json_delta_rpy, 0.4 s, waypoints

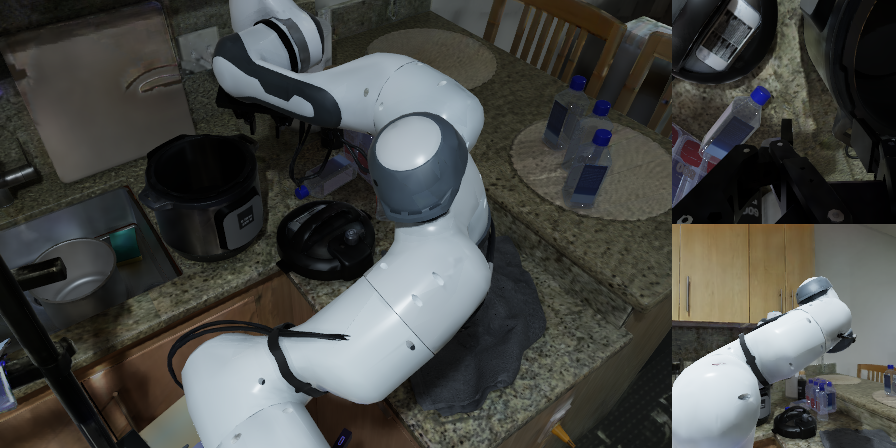R 469 503 432, 12 16 -98, -55 83 7, 45. Camera -139 -229 1093, 53 47 -70, 66 -75 0

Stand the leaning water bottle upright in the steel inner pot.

{"arm": {"position": {"x": 107.9, "y": -84.9, "z": 6.6}, "rotation": {"roll": -1.3, "pitch": -3.9, "yaw": 6.6}}}
